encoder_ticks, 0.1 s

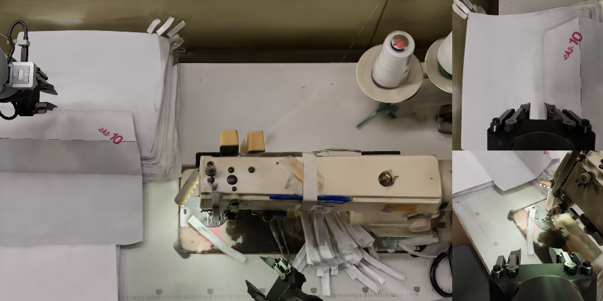R joints 22 32 -114 135 63 -15 44, 313 -87 114, 51 40 -76, 80 -54 26, 50. L joints 141 60 -60 -56 -52 -5 38, 651 304 120, 24 -21 -95, -97 2 -25, 25. Camera 114 -30 1335, 33 0 -94, -1 -100 0
2301,2407,756,3587,2764,1882,2546,50,3653,2731,1363,1416,1454,1992,2480,25

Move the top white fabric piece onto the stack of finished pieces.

2301,2407,756,3587,2764,1882,2546,50,3679,2747,1358,1472,1441,1968,2530,26
